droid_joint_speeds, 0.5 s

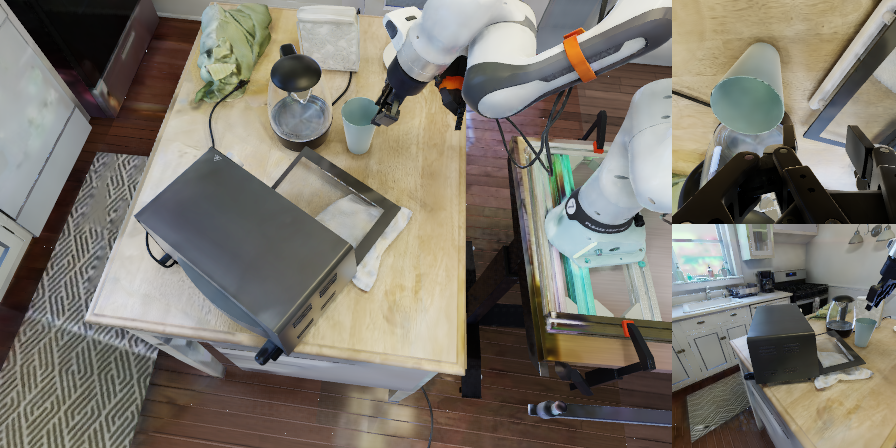R joints -10 -19 -1 -149 -9 150 4, 488 -102 227, 33 -13 -93, 14 99 -8, 43. Camera 515 520 931, 5 -46 -89, -100 -9 -1

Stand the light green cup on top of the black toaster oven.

[-0.05, 0.17, 0.00, 0.01, -0.05, 0.18, 0.02, 0.52]
